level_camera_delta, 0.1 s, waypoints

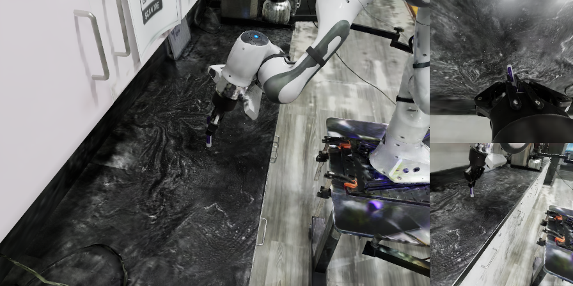R -16 692 847, -34 94 7, -21 0 -98, 16. Camera 815, 0 66 75, 100 0 0

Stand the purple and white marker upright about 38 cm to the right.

R514498500500497496484
